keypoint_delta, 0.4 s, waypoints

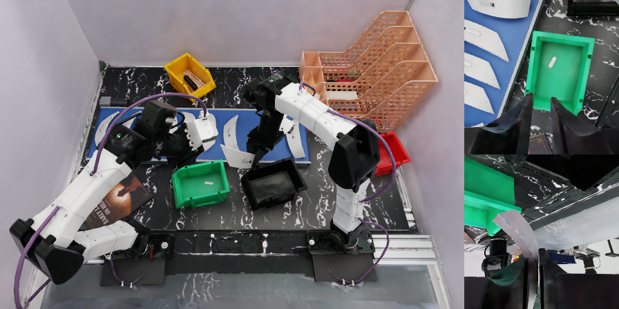R 70 768 404, -12 94 -30, 79 -9 -60, 4. L -102 722 395, 59 74 34, 37 13 -92, 17. Camera 946, 1 87 49, 100 -1 0

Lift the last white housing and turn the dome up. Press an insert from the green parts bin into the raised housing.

R502510533556512566553513579 L480503499494469572477471551
